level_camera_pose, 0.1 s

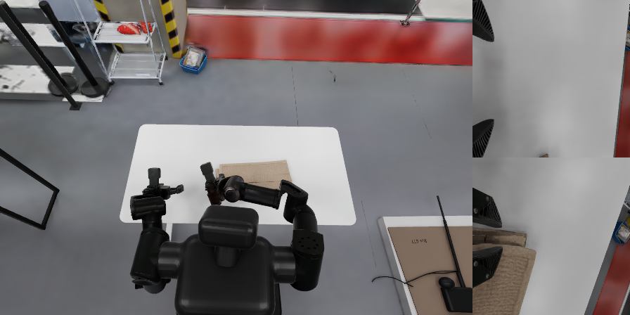R -80 1257 581, -1 74 67, 94 -21 25, 27. L -297 1273 546, 22 75 62, 98 -18 -13, 95. Camera 1332, 1 87 48, 100 -2 0
R480814395499574567594479525027 L426818386522575562598482487095

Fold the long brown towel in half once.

R480811395497573568595481525057
